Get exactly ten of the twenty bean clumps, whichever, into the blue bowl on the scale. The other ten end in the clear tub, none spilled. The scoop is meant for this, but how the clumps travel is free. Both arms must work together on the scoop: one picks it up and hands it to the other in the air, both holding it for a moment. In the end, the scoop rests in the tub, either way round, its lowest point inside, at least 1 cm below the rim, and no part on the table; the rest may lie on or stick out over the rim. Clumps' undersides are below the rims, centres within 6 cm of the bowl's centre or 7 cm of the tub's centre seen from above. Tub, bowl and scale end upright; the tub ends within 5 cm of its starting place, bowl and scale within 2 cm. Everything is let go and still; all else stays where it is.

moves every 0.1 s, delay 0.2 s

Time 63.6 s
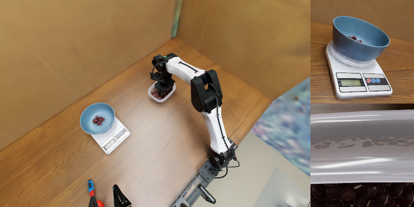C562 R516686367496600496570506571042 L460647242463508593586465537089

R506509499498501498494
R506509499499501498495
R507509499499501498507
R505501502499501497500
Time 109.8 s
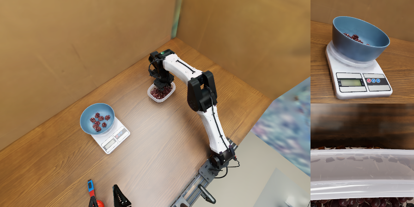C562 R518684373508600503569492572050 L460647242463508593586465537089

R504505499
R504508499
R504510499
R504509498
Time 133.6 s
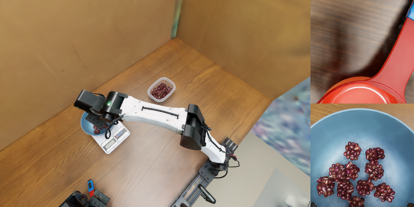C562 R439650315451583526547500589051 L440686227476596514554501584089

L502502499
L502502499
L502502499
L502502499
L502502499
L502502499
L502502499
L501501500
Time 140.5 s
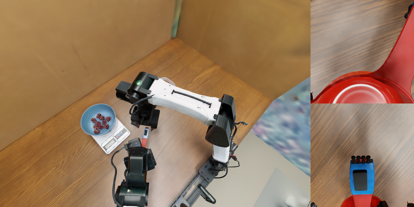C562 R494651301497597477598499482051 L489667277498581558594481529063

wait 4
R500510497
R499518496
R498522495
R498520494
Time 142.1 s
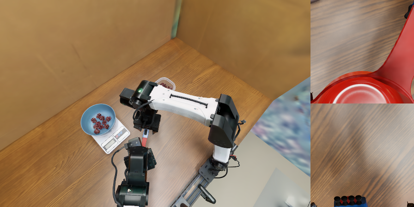C562 R495661300498597476598498480051 L489667278498581559594482529063

R496504494
R495502495
R495501495
R495501495
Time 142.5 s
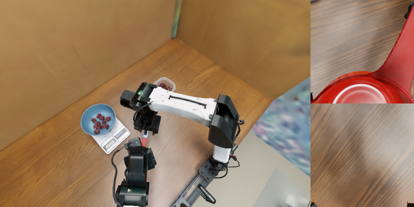C562 R495662299498597476598497480051 L489667278498581559594482529063

R495501495
R495501495
R495501495
R497501496
R499501498
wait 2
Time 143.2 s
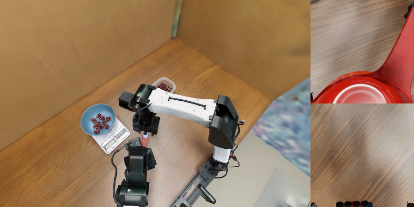C562 R494663298497597477598498481051 L489667278498581559594482529063

hold
R499501500500500500495
R500501500500500500495
R500501500500500500490
R500500500500500500490
R500500500500500500490
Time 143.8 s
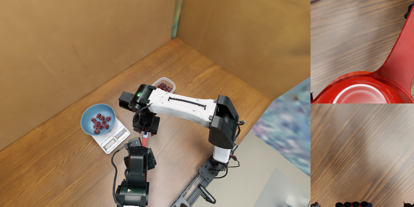C562 R494663298497597477598498481043 L489667278498581559594482529063

R499500500500500500490
R499500500500500500490
R499500500500500500490
R499500500500500500490
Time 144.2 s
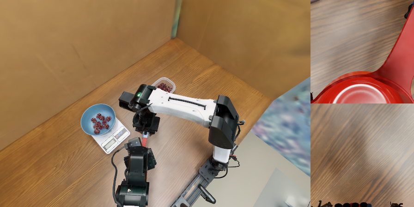C562 R494663298497597477598498481028 L489667278498581559594482529063

R499500500500500500490
R500500500500500500490
R500500500500500500490
R500500500500500500495
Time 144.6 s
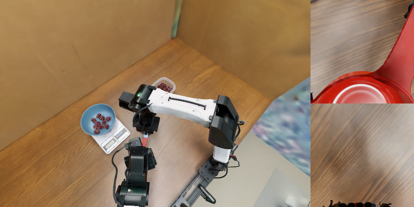C562 R494663298497597477598498481019 L490667278498581559594482528063

R500500500500500500495
R500500500500500500495
R500500500500500500505
hold
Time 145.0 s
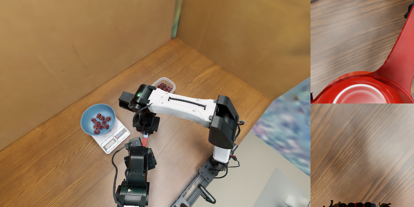C562 R494663298497597477598498481019 L490667278498581559594482528063

hold
L500500500500500500526
L500500500500500500526
L500500500500500500514
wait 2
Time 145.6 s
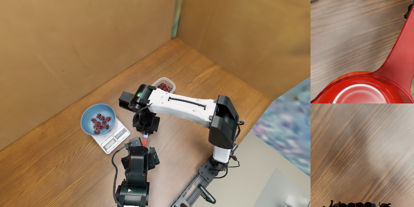C562 R494663298497597477598498481019 L490667278498581559594482528088

hold
L501484488
L502468476
L502451470
L503440473506499500500
L503458483506499500500
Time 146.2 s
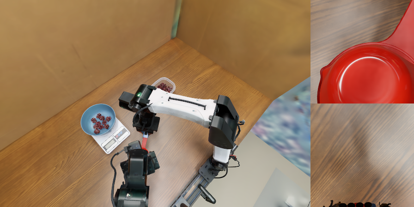C562 R494663298497597477598498481019 L489661270498584554594484529088

L502479493504499500500
L501496497
L501500496
L501499497
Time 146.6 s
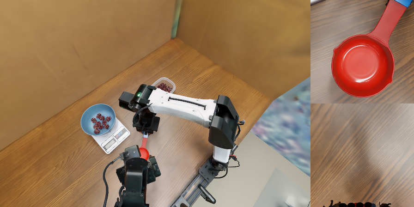C562 R494663298497597477598498481019 L490651267497581559594482529088

L501499497
L502499497
L502499497
L502499498
L501499497
L501499497
L501499497
L501499497
L501499497
L501499498
L501498499
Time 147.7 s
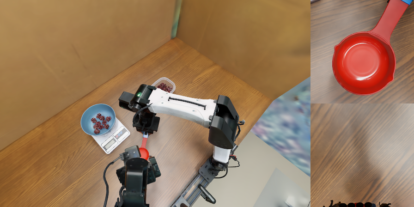C562 R494663298497597477598498481019 L490651267497581558594482529088

L501498499
L500498499
L500498499
L500498499
L500498499
L500498499
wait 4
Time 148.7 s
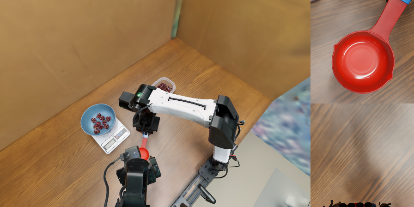C562 R494663298497597477598498481019 L490650266497581558594482529088

hold
R507497513500505501500
R513495526501509502500
R519492536501513502500
R515494530501511502500
R515495529501511502500
R518496532501512502500
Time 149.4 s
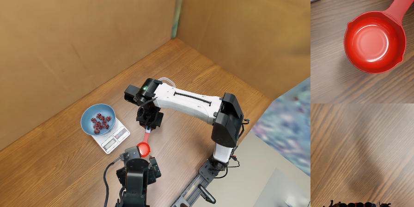C562 R498661305493597478596500472019 L490650266497581559594482529088

R521494539501514502500
R516495530501511502500
R515495528501510502500
R516494532501511502500
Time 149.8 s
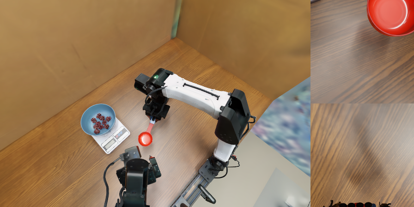C562 R503659315489597480591502460019 L490650266497581559594482529088

R520493539501514503500
R514493531501511503500
R512492531501510503500
R513491535502511504500
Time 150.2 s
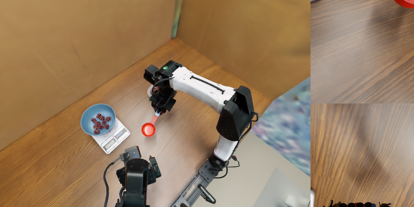C562 R510659325485597482585503447019 L490650266497581559594482529088

R516491544503514505500
R512495533502511503500
R511497533501511503500
R512498538501512503500
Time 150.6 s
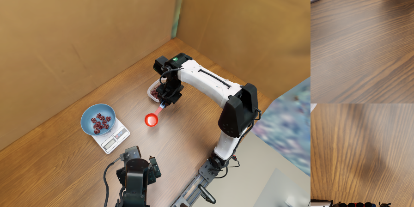C562 R515657333481597486578506438019 L490650266497581559594482529088

R516499546501515503500
R512503535500512502500
R512505534499511502500
R513504538500513503500
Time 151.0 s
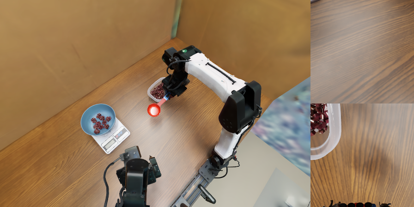C562 R520655343477597491570510429019 L490650266497581559594482529088

R518504546500516503500
R514504535500512502500
R513504535500512502500
R514504538500513503500
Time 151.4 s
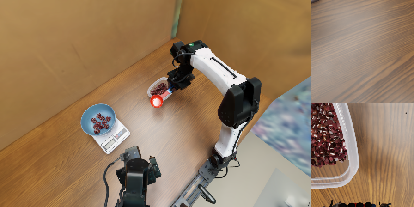C562 R526655354474596495559512420019 L490650266497581559594482529088

R517505544500515503500
R515506535499513502500
R512506530499511502500
R510505527499509502500
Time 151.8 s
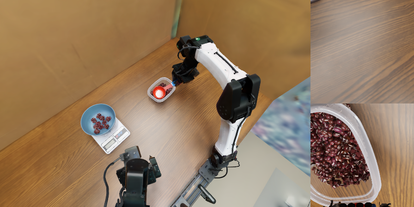C562 R531655364471596500549515414019 L490650266497581559594482529088

R511505527499509502500
R511506523498509502500
R510506519498508501500
R508506517498507501500
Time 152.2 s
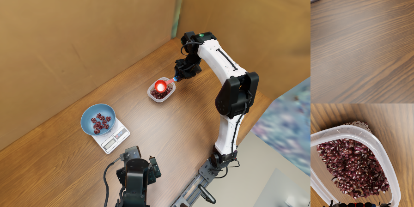C562 R534654371469595504542517411019 L490650266497581559594482529088

R508507516498506501500
R508508515498505501500
R509508515498505501500
R509507515498505501500
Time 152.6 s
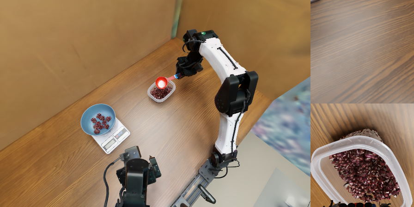C562 R535654374469595506538518409019 L490650266497581559594482529088

R507507512498505501500
R505507509498504500500
R504508507498503500500
R504508507498502500500
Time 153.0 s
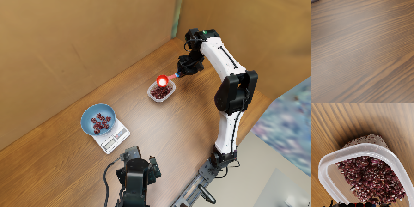C562 R536654376468595507535518408019 L490650266497581559594482529088

R504508507497502500500
R504508507497502500500
R504508507
R504508507
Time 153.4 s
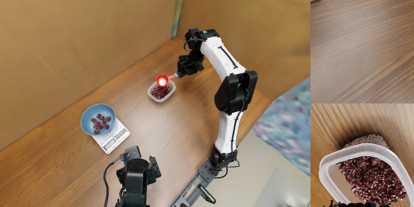C562 R536654376468595506535518408019 L490650266497581559594482529088

R504507507
R504507507
R504508507
R504508507
R504508506
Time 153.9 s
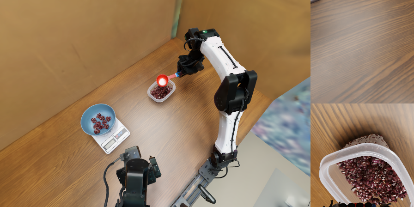C562 R536654376469595506535518408019 L490650266497581558594482529088

R504508507
R504508507
R504508507
R504508507
R504508507
R504507505
R503504503
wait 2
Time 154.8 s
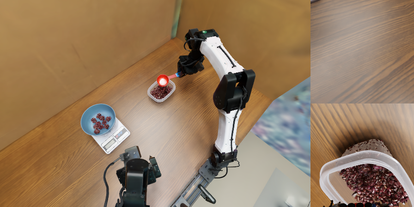C562 R537656377469595505534516407019 L490650266497581558594482529088

hold
R500515500496500501500
R500527500492500501500
R501536499489500501500
R500534498490500501500
R499518499494499501500
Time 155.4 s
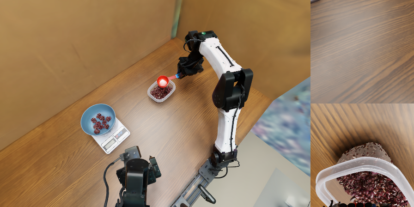C562 R537661377468595500533512406019 L490650266497581558594482529088

R499512499497499501500
R499511500498499501500
R500514500497499501500
R500516499497499500500
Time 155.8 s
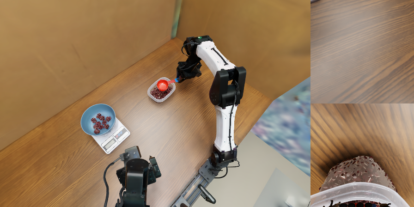C562 R537668377467594493532504405019 L490650266497581558594482529088

R500514499497498500500
R500511499
R500511500
R500511500
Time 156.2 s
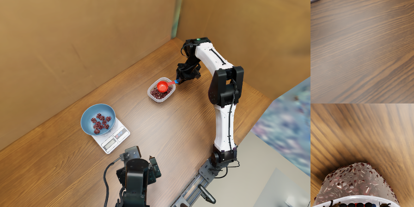C562 R537672377467594490532501405019 L490650266497581558594482529088

R500512499
R501512496
R502512494497498499500
R501510494497498499500
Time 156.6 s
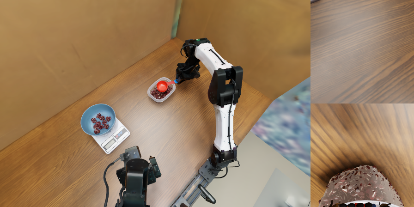C562 R537672378467594491532503405019 L490650266497581558594482529088

R501510495497498500500
R501508496
R501507496
R501506497
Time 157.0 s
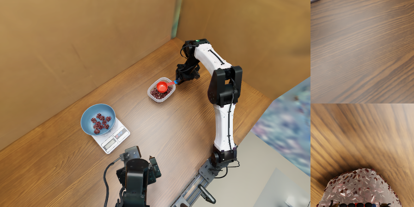C562 R537674378467594490532502405019 L490650266497581558594482529088

R501506496
R501506497
R501506496
R501506496
R501506497
R501506496
R501506497
R501506497
R501506497
R501506497
R501506497
R501506497
R501506497
R501506496
R501505496
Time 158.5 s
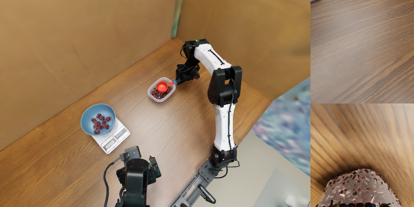C562 R537674378467594490532502405019 L490650266497581558594482529088

R501504496
R501503497
R501503497
R501503497499500499526
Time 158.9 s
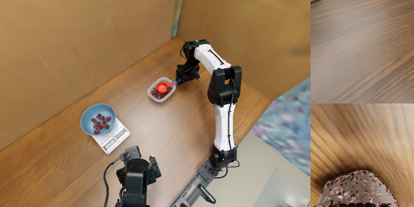C562 R537674377467594490533501406019 L490650266497581558594482529088

R501503497499500499526
R501503497499500499514
R501503497
R501503497
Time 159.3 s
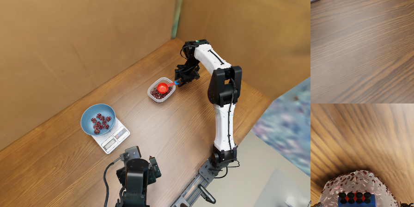C562 R537674377467594490533501406043 L490650266497581558594482529088

R501503497
R499482497506501496500
R497461497513501493500
R489445497519502488500
R479433496523503484500
R473437493523504481500
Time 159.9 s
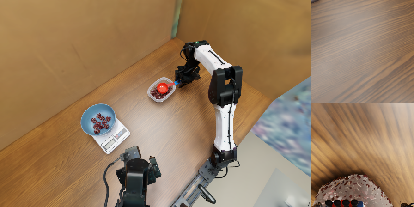C562 R538673376470595491533502406043 L490650266497581558594482529088

R474444493522506480500
R488458500517507485500
R499466505514507491500
R506472507511506496500
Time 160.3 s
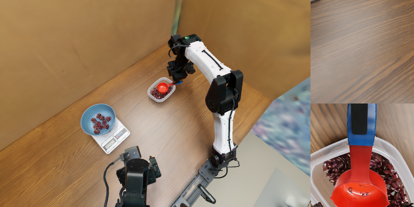C562 R527660373486599507537512408043 L490650266497581558594482529088

R507474506509505498500
R504474504508504499500
R503474504508503500500
R502474504508503500500
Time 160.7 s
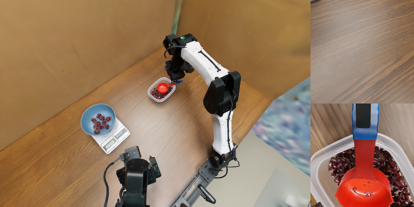C562 R526658373492599511535513407043 L490650266497581558594482529088

R502474504508502500500
R502474504508502500500
R502474504508502500500
R502474504508502500500
R502474504508502500500
R501477504507502501500
